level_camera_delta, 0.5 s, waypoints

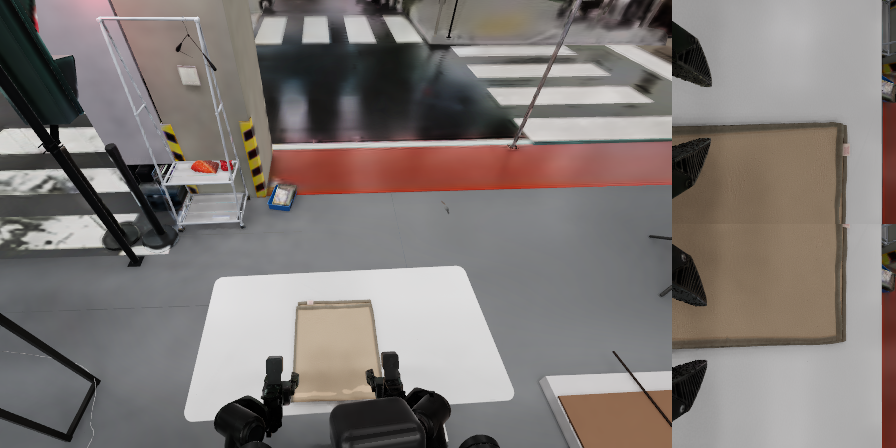R 159 1183 416, -3 75 66, 100 1 4, 50. L -179 1185 403, -2 76 65, 100 0 3, 50. Camera 1281, 0 72 69, 100 0 0

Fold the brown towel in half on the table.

R506516526502500500498 L506516526502499501498
